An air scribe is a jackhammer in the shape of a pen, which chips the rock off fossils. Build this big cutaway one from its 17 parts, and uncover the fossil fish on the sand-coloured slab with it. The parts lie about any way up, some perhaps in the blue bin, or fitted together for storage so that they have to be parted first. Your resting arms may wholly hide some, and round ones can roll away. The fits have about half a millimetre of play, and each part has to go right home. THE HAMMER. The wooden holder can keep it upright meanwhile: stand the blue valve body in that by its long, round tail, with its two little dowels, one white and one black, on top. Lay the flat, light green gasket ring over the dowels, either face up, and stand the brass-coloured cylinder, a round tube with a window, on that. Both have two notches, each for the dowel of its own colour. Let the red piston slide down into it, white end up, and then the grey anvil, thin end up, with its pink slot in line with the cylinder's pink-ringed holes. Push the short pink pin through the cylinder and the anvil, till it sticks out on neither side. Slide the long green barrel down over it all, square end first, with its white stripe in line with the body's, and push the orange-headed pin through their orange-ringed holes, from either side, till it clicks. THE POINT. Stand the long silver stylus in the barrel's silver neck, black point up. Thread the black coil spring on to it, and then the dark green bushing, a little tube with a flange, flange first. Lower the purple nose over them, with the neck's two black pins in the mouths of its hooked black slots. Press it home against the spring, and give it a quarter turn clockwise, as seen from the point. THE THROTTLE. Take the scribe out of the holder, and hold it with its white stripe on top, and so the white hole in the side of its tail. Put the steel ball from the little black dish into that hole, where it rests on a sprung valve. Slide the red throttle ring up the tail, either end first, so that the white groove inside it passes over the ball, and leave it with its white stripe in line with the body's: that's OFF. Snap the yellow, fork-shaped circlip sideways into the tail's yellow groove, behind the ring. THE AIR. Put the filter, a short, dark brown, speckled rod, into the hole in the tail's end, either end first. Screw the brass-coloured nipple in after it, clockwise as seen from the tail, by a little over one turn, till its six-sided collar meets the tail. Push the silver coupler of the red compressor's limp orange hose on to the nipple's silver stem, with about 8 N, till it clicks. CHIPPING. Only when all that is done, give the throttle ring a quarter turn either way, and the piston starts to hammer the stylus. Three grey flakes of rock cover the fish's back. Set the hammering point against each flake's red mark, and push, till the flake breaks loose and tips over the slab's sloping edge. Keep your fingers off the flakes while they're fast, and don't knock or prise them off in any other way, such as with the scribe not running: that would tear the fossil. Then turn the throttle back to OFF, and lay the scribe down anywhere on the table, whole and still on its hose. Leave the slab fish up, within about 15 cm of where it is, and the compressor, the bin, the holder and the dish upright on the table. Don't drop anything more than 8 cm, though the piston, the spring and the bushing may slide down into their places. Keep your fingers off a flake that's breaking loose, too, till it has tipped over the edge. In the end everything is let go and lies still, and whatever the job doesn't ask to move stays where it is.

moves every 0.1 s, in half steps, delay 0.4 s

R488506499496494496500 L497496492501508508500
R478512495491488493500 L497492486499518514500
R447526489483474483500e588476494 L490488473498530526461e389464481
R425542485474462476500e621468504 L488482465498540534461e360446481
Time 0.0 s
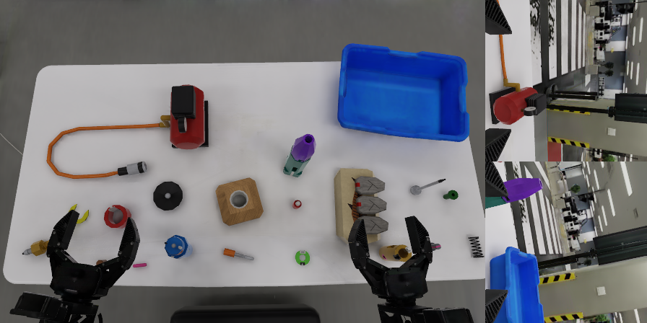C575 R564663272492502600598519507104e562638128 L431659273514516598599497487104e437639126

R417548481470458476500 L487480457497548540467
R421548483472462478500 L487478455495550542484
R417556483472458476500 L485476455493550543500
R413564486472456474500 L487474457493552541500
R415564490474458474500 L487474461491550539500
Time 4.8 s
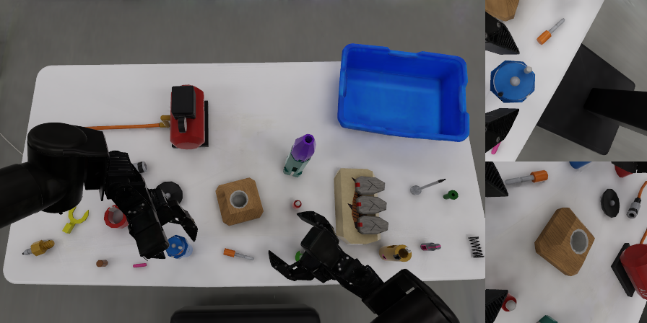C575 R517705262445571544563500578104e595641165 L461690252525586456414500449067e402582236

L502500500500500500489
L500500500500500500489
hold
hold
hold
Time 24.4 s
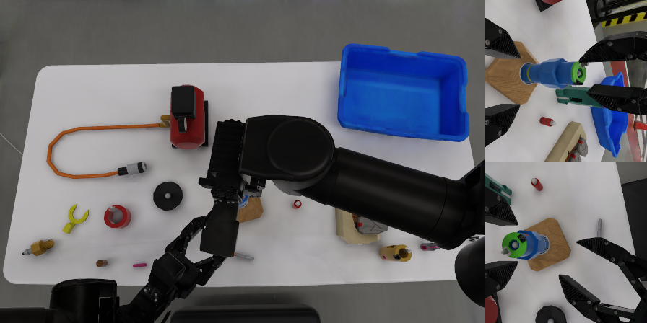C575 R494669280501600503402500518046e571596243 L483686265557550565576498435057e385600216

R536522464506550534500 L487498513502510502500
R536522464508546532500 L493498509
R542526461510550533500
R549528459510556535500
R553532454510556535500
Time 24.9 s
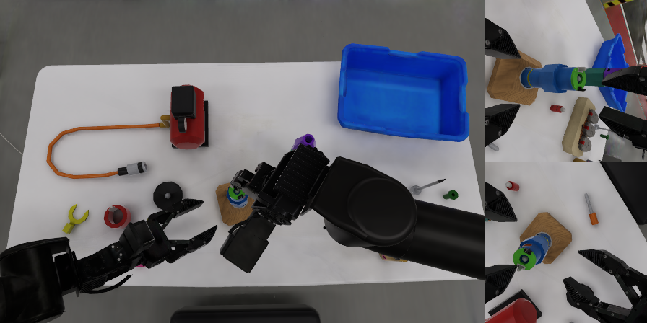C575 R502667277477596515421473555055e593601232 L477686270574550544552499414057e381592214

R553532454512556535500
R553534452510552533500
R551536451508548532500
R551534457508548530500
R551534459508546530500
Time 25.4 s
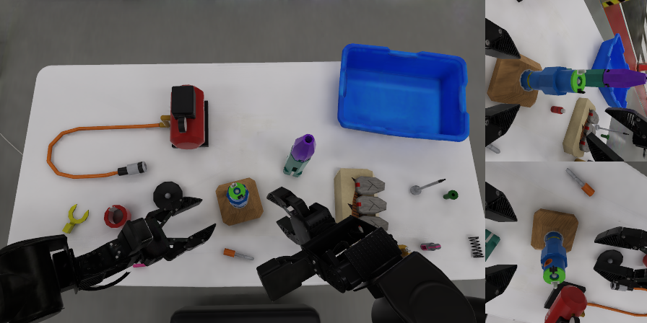C575 R514672271462581544471444578055e611610208 L477686271575550544551500414057e381592214

R556534460510546529500
R559536460510548529500
R563540460512550531500
R567542459512552533500
R571546457512552535500e484514411
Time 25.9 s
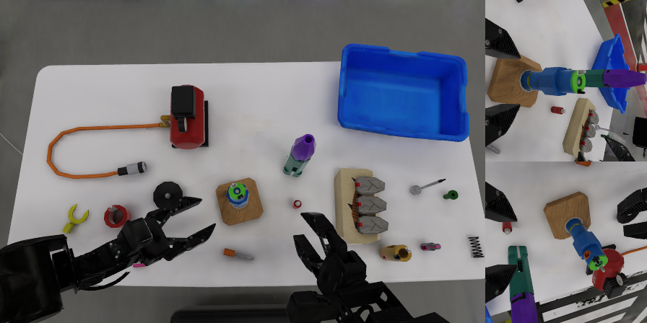C575 R528678263467562571524433570055e618615183 L477686271575550544551500414057e381592214

R571544459512554535500e472524412
R571544459512552533500
R566540464512548531500
R568540463514550533500
R570536465516554537500
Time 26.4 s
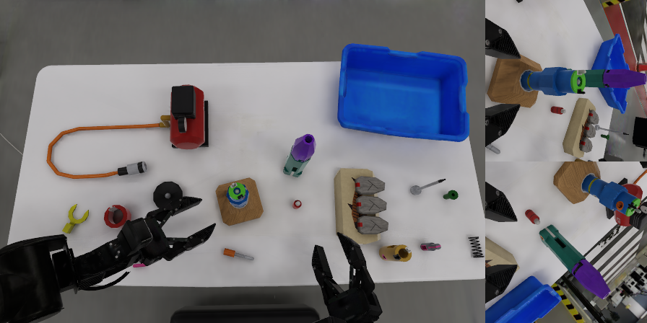C575 R544684255488541590571440537055e617617162 L477686271575550544551500414057e381592214

R542528475505532520500
R513518489498508504500
R504504500
R502504500
hold
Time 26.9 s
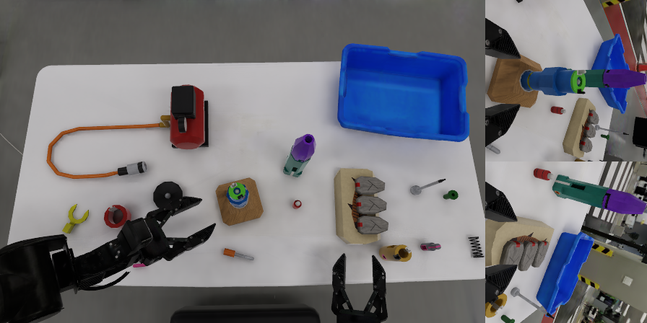C575 R560691248519528594592463493055e607625146 L477686271575550544551500414057e381592214

R527512488507524518500
R557522476516548533500
R566532468516556537500
R566528470516554535500
R551520479514540527500
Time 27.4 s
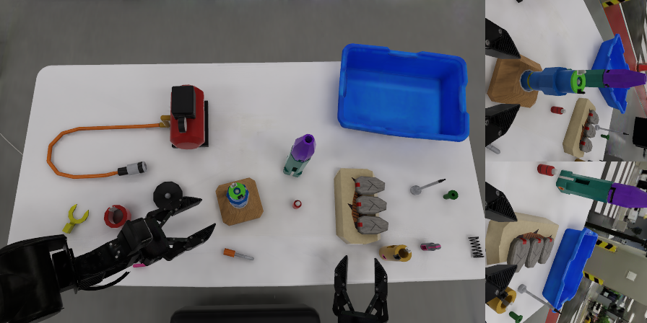C575 R562692247523527593593466487055e604626144 L477686271575550544551500414057e381592214

R535514488509528517500
R518506495505516508500
R506502500500506504500e486504493
hold
hold
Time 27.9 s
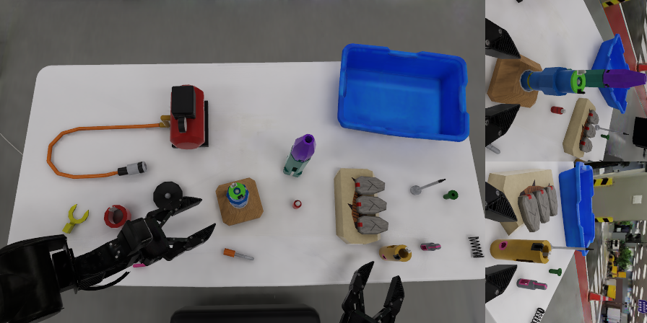C575 R577697240553526581584499445055e589635138 L477686271575550544551500414057e381592214

hold
hold
hold
hold
hold
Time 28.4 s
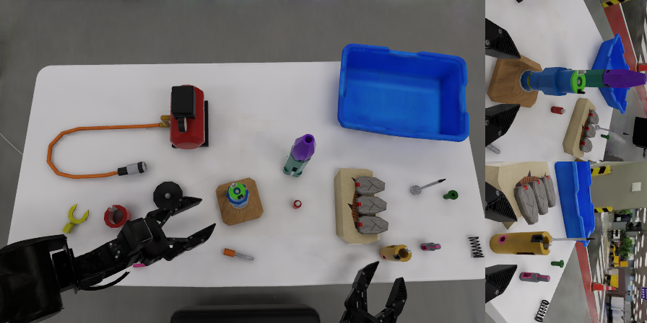C575 R577697240555526580582500443055e586636137 L477686271575550544551500414057e381592214

R503504510500506500500
R507506518502512500500
R518506529502512500500
R522508531502508498500
R522506529502508498500
R516506523502506500500e481514509
R513504519e486508505
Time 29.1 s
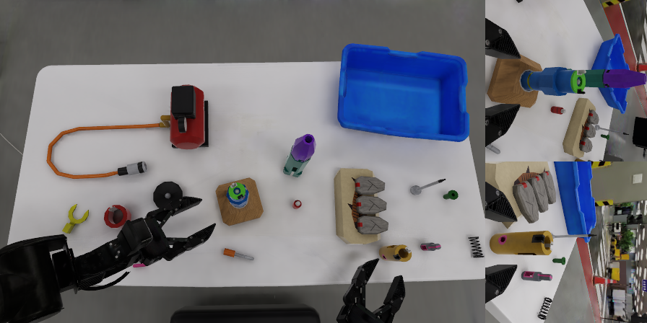C575 R578698242559526576579500439055e584638138 L477686271575550544551500414057e381592214

R513504513
R513502513
R511502513
R509500511
R509500509
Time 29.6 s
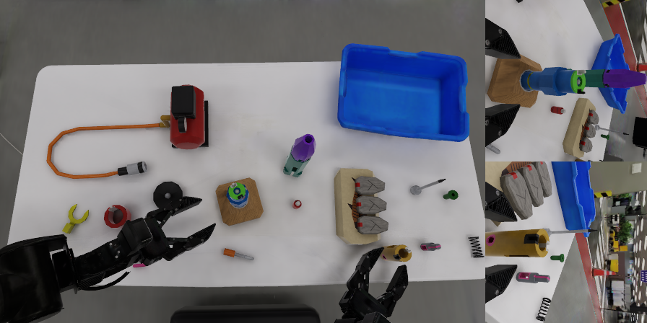C575 R582700248562525574576501435055e581641141 L477686271575550544551500414057e381592214

R509502509
R507500508500500498470
R504498506500500498470
R504498504500500500477
R504498502500500500490
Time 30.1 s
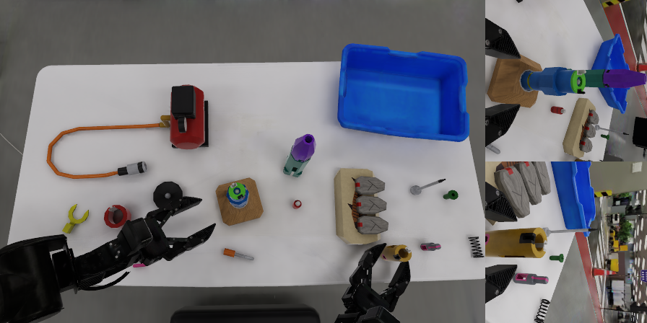C575 R584701250562526574576501435055e581642142 L477686271575550544551500414057e381592214

R502498502500500498489
R502498502500500498489
hold
hold
hold
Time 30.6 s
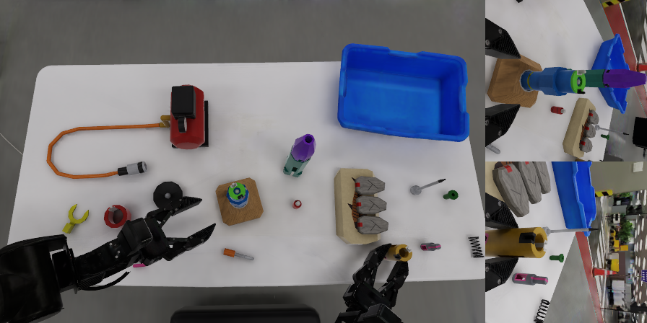C575 R585701250563526574576500435036e581642143 L477686271575550544551500414057e381592214

hold
R500492502
R500486500
R498470498500500506490
R498460494501500510490
R495458486500504532490
R493462478499506552490
R489460479504506558490
R487464479506508560490e527452458
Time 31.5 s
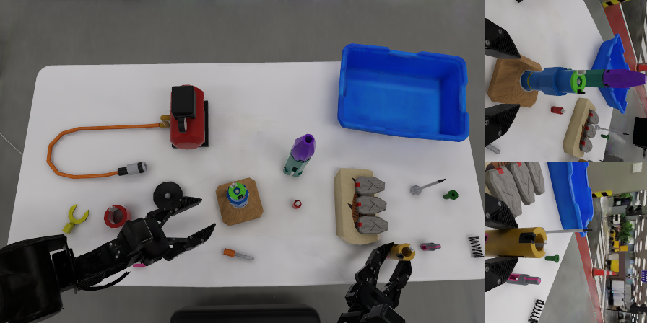C575 R585695251562527574576502435036e585638140 L477686271575550544551500414057e381592214

R482466475508506562490e523448456
R482464473510506563490
R476464472514506565490
R470462474516506565490
R466468474518504561490
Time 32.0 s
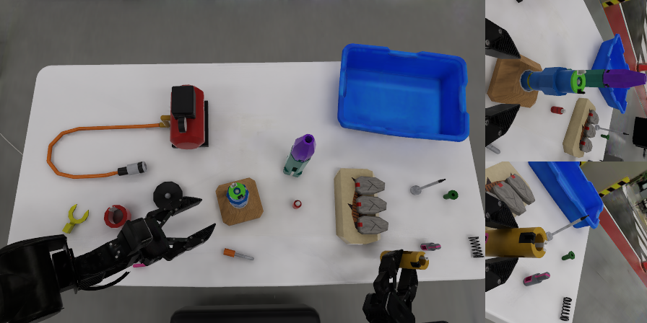C575 R582688246547551572563537432036e593629133 L477686271575550544551500414057e381592214

R463466480522502557490
R453470483522500557490
R447468487524498557490
R444472496523494551490
R442476502523492545490e499476488
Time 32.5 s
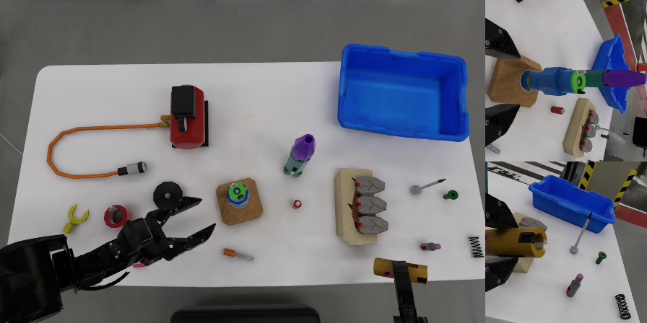C575 R574678241514557581523578442036e602611125 L477686271575550544551500414057e381592214

R433476512523490549490e493500492
R429478517524490553490
R424476529521490551490
R420480535517488549490
R411478548516488553490
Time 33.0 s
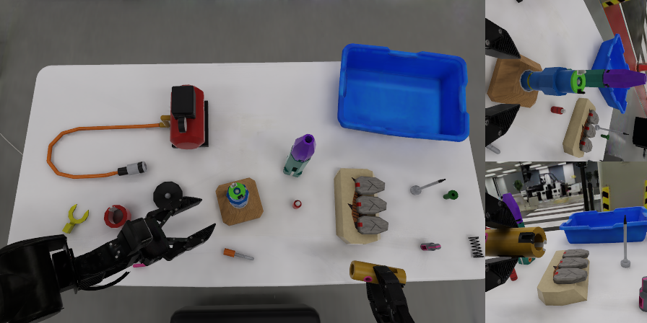C575 R559670241487539591488591460036e605603124 L477686271575550544551500414057e381592214

R404478556514488557490
R402476563512490559490
R404478564508492558490
R410480564504494556490e425596547
R414482564501496552490e417586548
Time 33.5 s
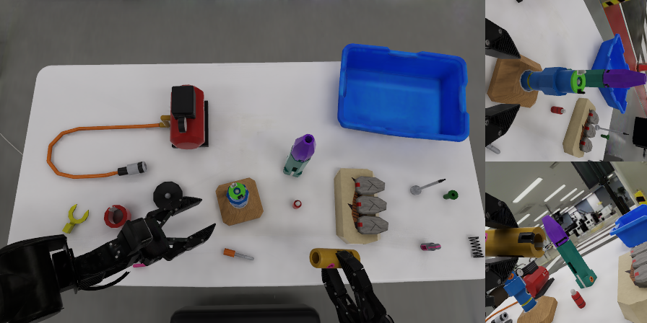C575 R536665250465511593449581471036e602615130 L477686271575550544551500414057e381592214

R414482568498500554490
R409480572496500560490
R443486542498500536490
R483498513501500510490
R502504500
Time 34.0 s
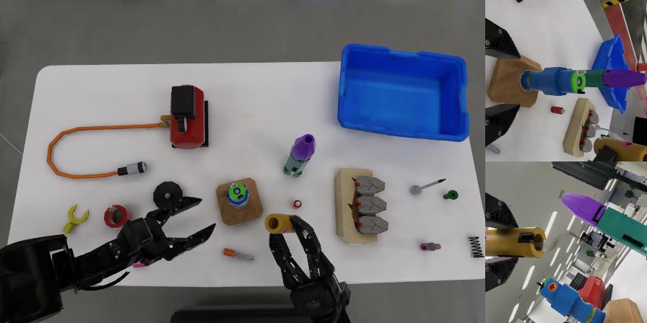C575 R513659266460487591417548471036e587638142 L477686271575550544551500414057e381592214

hold
hold
R470492528498502524490
R437486554495502544490
R435482550497502540490
